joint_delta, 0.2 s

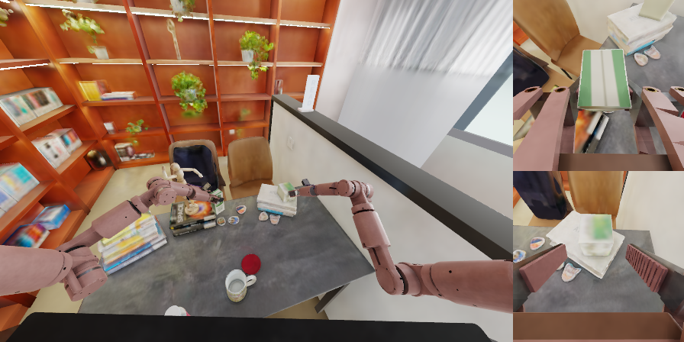R joints -66 94 104 -86 14 66 -19, 680 -213 191, 66 25 -71, 35 -94 0, 80. L joints -113 -87 115 -87 -21 56 1, 647 188 163, 51 -48 -71, -67 -74 1, 37. Torso joints 189. Base. Camera 60 4 789, 80 -1 -61, 1 -100 3

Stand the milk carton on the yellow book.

R500500500500500500500501 L564574472374438536530463 B500500500
